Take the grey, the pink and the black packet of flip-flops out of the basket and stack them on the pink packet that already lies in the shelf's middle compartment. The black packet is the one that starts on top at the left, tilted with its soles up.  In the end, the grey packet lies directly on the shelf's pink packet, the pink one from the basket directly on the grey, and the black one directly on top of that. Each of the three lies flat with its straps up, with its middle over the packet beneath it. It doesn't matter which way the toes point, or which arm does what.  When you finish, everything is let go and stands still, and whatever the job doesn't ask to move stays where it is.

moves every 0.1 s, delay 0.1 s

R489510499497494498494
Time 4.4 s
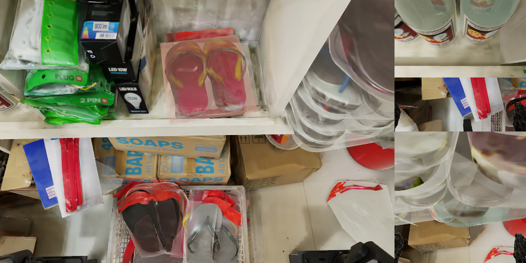C566 R600606288497556583600502503094 L392607305500588547600500501094

R478521498494488496494
R475524497493487495500
R475527495492487494494
R477528494492488493494
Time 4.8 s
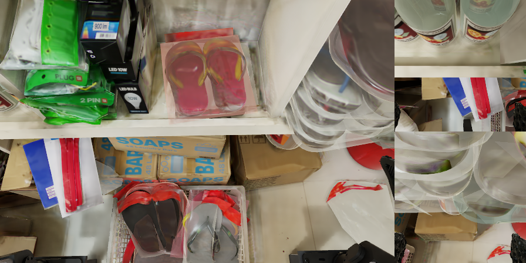C566 R592613287486561578598499519086 L392607305500588547600500501094

R482525495494491494500
R483526495494491493493
R483527496494490493493
R485522498496491494500
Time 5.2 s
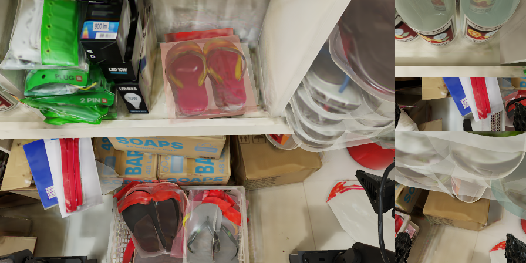C566 R583622284477570567593496536077 L392607305500588547600500501094

R484523498496491494494
R481524499496490493494
R483521500497491494500
R483522500496491494494
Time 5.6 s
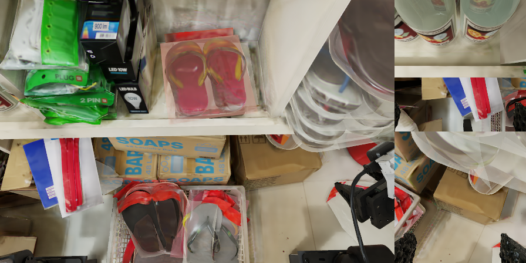C566 R575631281470577556584494553072 L392607305500588547600500501094

R482524502496491494494
R481523502496491494500
R478526502495491494493
R477526503495491493493
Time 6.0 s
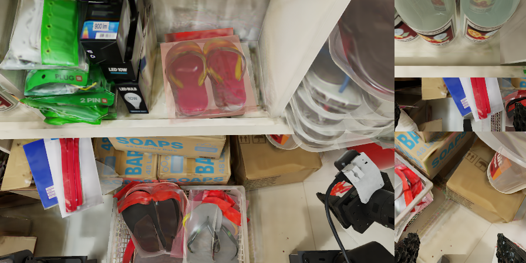C566 R568639280468582547576493565063 L392607305500588547600500501094

R478523503495492494500
R476524503495491494494
R474525503495491494494
R474523502496490494500
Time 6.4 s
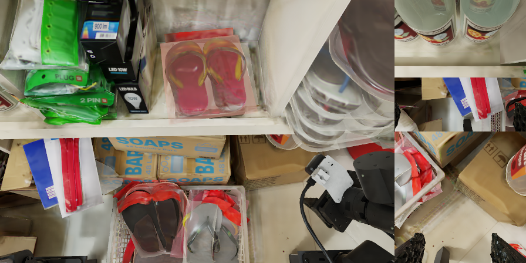C566 R560647278468588535565494576055 L392607305500588547600500501094

R472525503496490494493
R470525503496490494493
R470525502496490494500
R469526502496490494494
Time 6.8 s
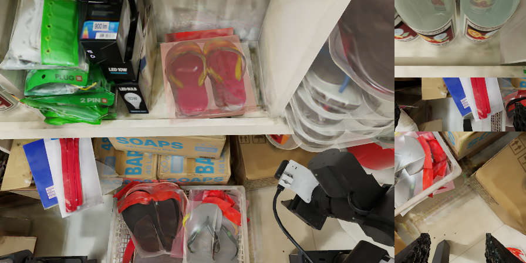C566 R551656277473594521552496585048 L392607305500588547600500501094

R468526503496490494494
R468524503496490494500
R466523504496489495500
R462520506497488496500
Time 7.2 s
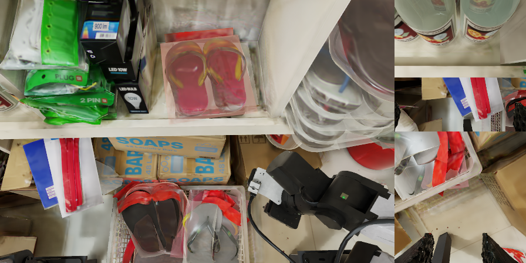C566 R543666276481598510542499591043 L392607305500588547600500501094

R461520505497487497500
R462524504496485496500
R463526502495485496500
R463527501494484496500
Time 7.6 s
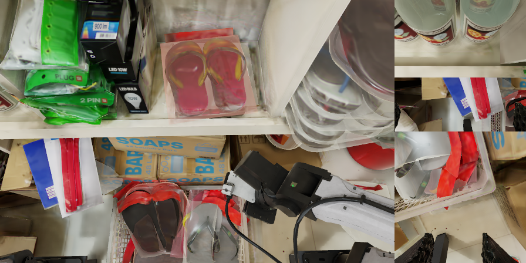C566 R533675278488599503531501595043 L392607305500588547600500501094

R463528500493484496500
R464529500491483496500
R468529500491484496500
R478521498492487498500
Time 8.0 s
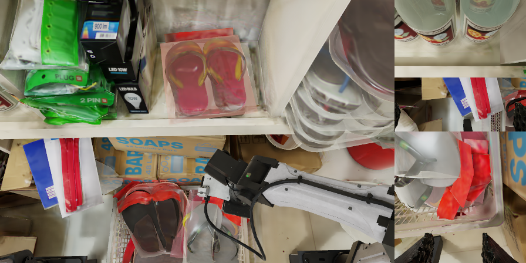C566 R522685280494600496517505598043 L392607305500588547600500501094

R484518497493489498500
R487516498493490498500
R486517499492490497500
R491517496492491497500
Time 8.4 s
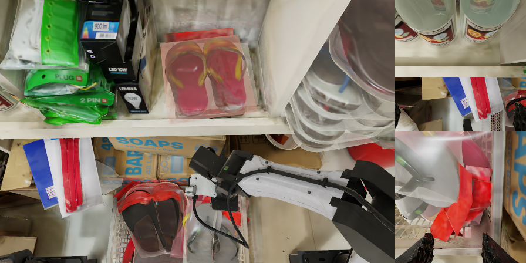C566 R516690283495600492508508599043 L392607305500588547600500501094

R495514494492492496500
R500511492492494496500
R500510492492495496500
R503510491492495495500
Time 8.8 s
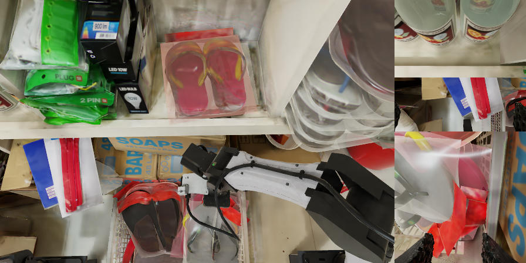C566 R512693284495599491503510599043 L392607305500588547600500501094

R504511491491495494500
R504511491491495494500
R506509489492496494500
R509506488492497495500
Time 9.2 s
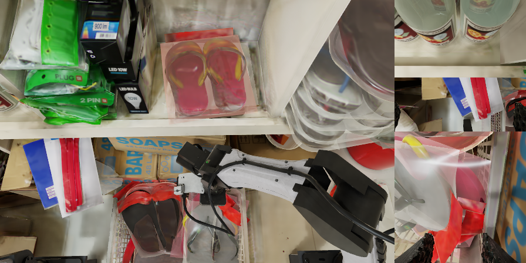C566 R510696285496599489500511599043 L392607305500588547600500501094

R510504487492498495500
R510504488493498495500
R510504487493498495500
R510504488493499495500
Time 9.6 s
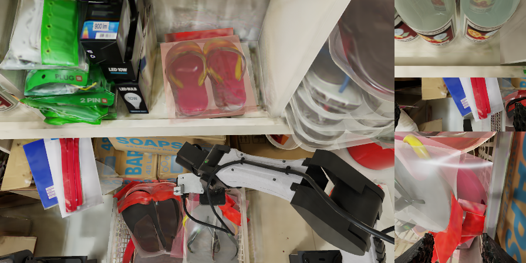C566 R510696285497599488499512599043 L392607305500588547600500501094

R509504490494499495500
R507502492495499496500
R504501495497500498500
R502499497
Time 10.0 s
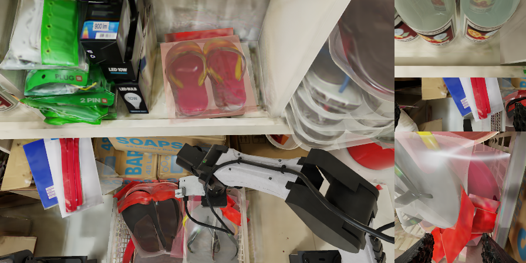C566 R512697282501598483498517598043 L392607305500588547600500501094

hold
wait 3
R500511497501499500500
R500521494
R501523495
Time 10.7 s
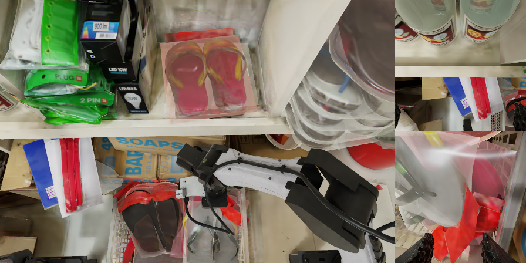C566 R512698282501598482498518598043 L392607305500588547600500501094

R500526494
R498524496
R496519499502500502500
R496518499502500502500
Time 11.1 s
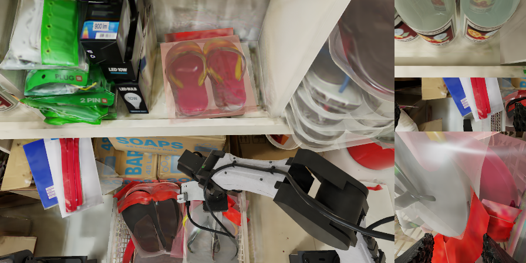C566 R514704280503598481497519598043 L392607305500588547600500501094

R496517499502500502500
R496517499502500502500
R497515498
R498514498
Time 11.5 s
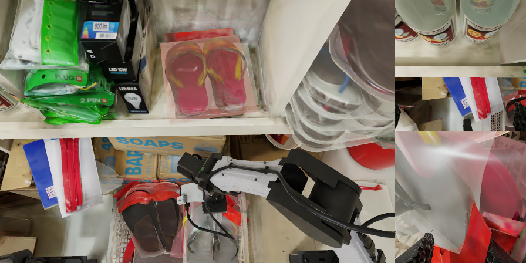C566 R513707279503598481497519598043 L392607305500588547600500501094

R498514498
R498515498
R499516498
R499514498
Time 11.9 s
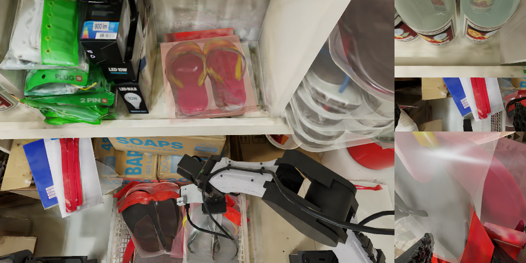C566 R513709279502598481496519598043 L392607305500588547600500501094

R499511498
R498508499
R498507499
R498507499
R498507499
R498507499
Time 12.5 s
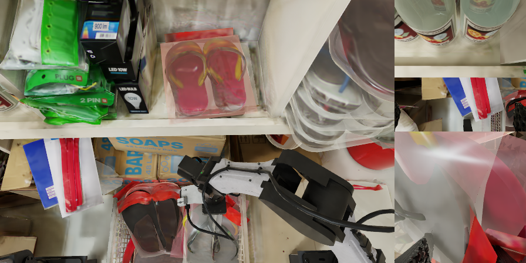C566 R513710279502598481497519598043 L392607305500588547600500501094

R498506499
R499505499
R500504499
R500503499
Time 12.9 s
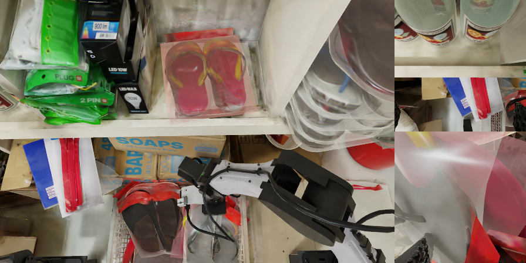C566 R513711279501598482497518598043 L392607305500588547600500501094

R500502499
hold
hold
hold
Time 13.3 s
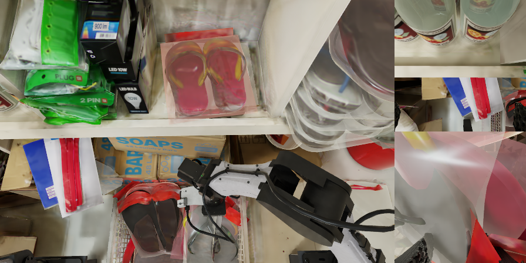C566 R513712278501598482497518598043 L392607305500588547600500501094

hold
hold
R500498501
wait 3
R500499502500501500491
R500499504500501500491
R500499504500501500461
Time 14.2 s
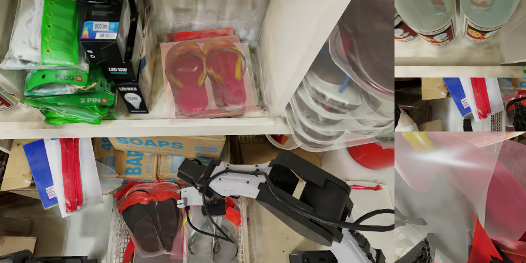C566 R513712278501598482497518598038 L392607305500588547600500501094

R500499504500500500462
R500499503500500500464
R499499503500500500464
R499499503500500500464
R499499503
R499499503
R499499503
R499499503
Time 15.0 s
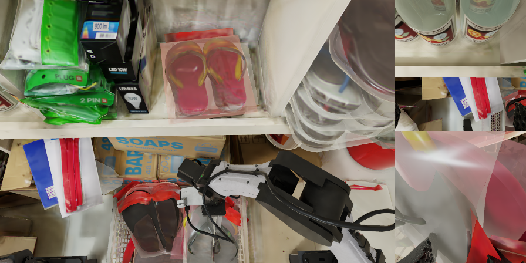C566 R513712278501598482497518598036 L392607305500588547600500501094

R499499502
R499499502
R499499502
R499499502
R499499502
R499499502
R499499502
R499499502
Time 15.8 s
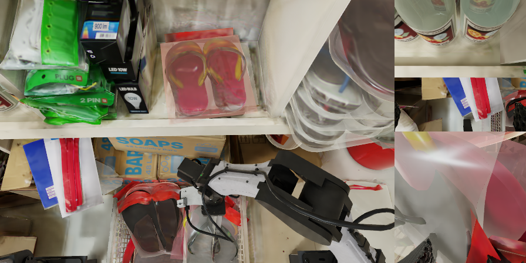C566 R513712278502598481497519598035 L392607305500588547600500501094

R499499502
R499493498
R500487494
R500480489
R500474484
R500465479
R500460473
R500455470501502501467
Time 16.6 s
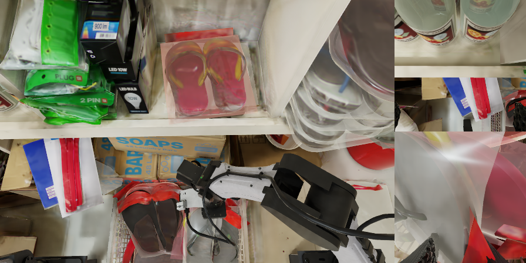C566 R512707275502598482495518598032 L392607305500588547600500501094

R502451468500503500469
R504444468499503499471
R507440467499503498472
R511434469498503496473
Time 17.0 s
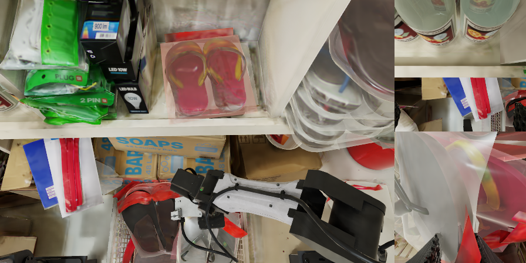C566 R509694268498599485495515599028 L392607305500588547600500501094

R511428473497502496473
R510422480498502496490
R510419484498502497490
R513440485498502496490
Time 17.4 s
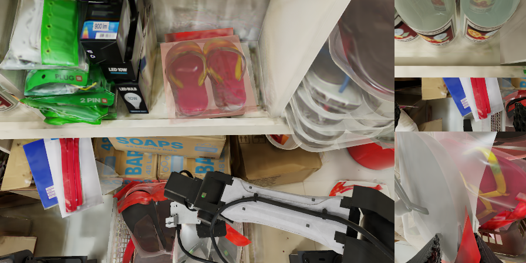C566 R507674265497599485495515599027 L392607305500588547600500501094

R518463485497502495490
R520482485497501494490
R518488486497501495490
R513488488498501497490
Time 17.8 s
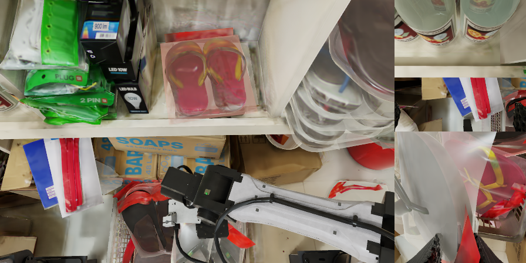C566 R508667264499599484496516599027 L392607305500588547600500501094

R511488489
R509489491
R507492493
R506497495
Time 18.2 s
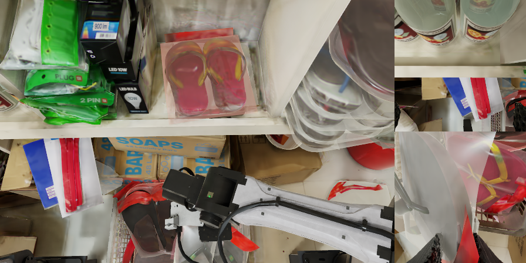C566 R510664262499599484497516599027 L392607305500588547600500501094

R504502496
R503503497
R503503497
R503503497
R502503497
R502503498
R502503498
R501503498
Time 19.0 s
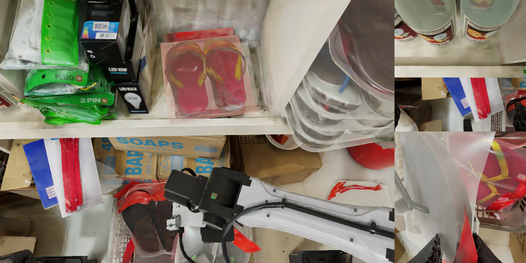C566 R510664262500599484498516599026 L392607305500588547600500501094

R501502498
R500501498
R500501498
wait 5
R499490501501506503490
R498479503503513507490
R497469505504519511490
R494460507506524515490
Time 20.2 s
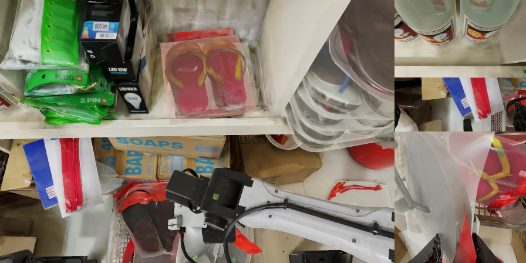C566 R513662261499599484504516599026 L392607305500588547600500501094

R489454508507526519490
R486453510507528521490
R485454510507528521490
R483455511508528522490
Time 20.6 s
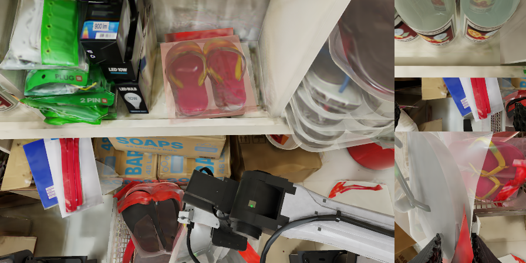C566 R515651259486598488524515596026 L392607305500588547600500501094

R482455511509528523490
R483454512509529523490
R482452515510530525490
R481451518511531526490
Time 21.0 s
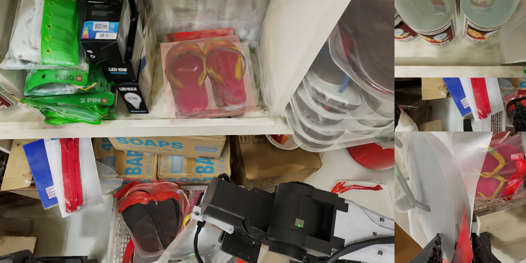C566 R517642255474596492543518588026 L392607305500588547600500501094

R482451520512531527490
R481449521512531527490
R481448522512532528490
R481446523512532530490
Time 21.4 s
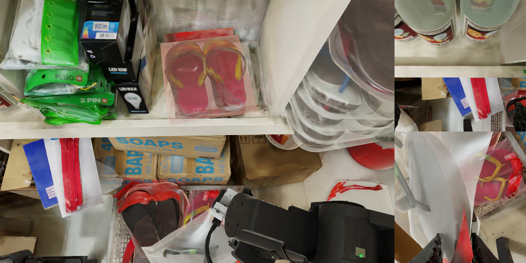C566 R519634253464593502560522577026 L392607305500588547600500501094

R483445525512533531490
R484443526512533532490
R484441527511534533490
R485441528511534534490
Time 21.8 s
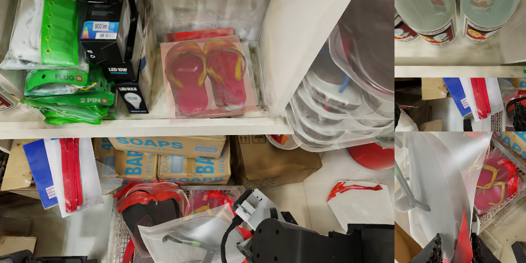C566 R521626252455588514572526564026 L392607305500588547600500501094

R486440530511535535490
R487439531511535536490
R488437532511535537490
R490437533511535538490
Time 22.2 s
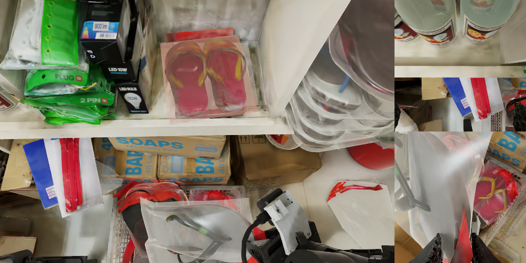C566 R524620253449581528581534549026 L392607305500588547600500501094

R491436535511536539490
R493436536510536539490
R494436537510536540490
R495436537511536541490
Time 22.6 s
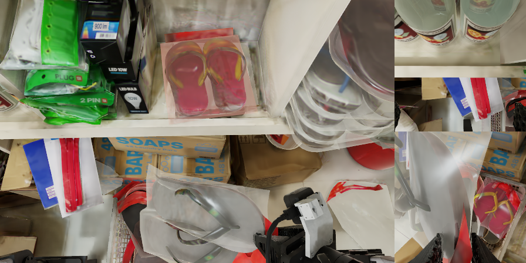C566 R526614256446572544584543532025 L392607305500588547600500501094

R496436538511537541490
R498437539511537541490
R499439540511537541490
R499441540512537541490
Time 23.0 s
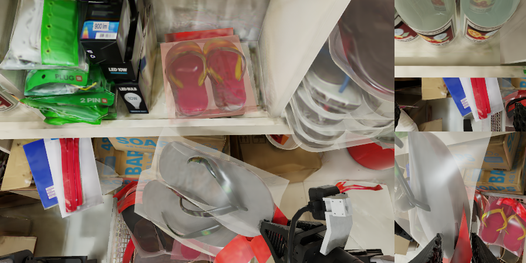C566 R527609261447561559582555516025 L392607305500588547600500501094

R499445541512537541490
R498449542511537540490
R496454544511538540490
R494457546510538539490
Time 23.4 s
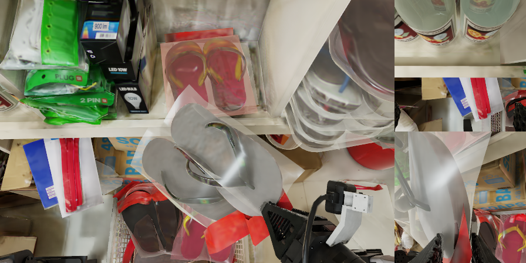C566 R526605267453550573574567502025 L392607305500588547600500501094

R491462551509538538490
R489464553509537539490
R485467555508534538490
R483470555508530537490
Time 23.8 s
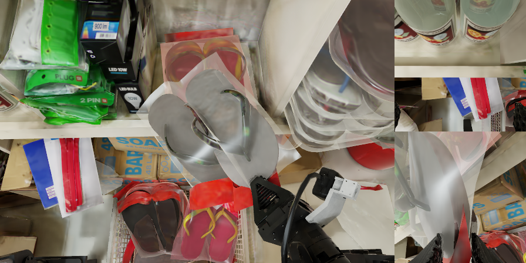C566 R523608279467545583562577483025 L392607305500588547600500501094

R482469553508527536490
R483471552507523535490
R483473552506520534490
R483474553505518534490
